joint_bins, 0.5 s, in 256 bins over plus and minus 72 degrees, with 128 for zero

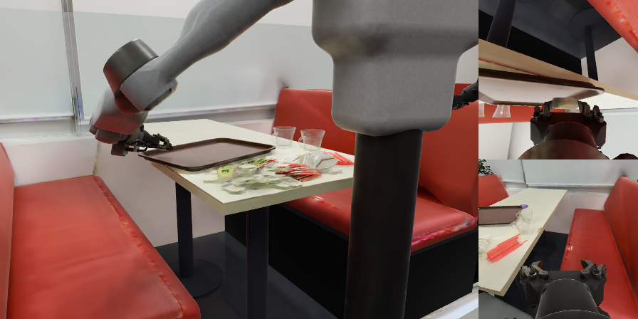R joints 84 -75 -86 116 4 -28 -78, 300 -453 137, 76 30 -57, 38 -93 2, 89. L joints 36 -40 1 -55 141 6 -48, 620 363 39, 68 -61 -42, 67 74 0, 61. Camera -617 567 288, 91 -35 -23, -36 -93 -1

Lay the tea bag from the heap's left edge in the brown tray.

128 128 128 128 128 128 128 255 124 124 130 137 130 132 126 153
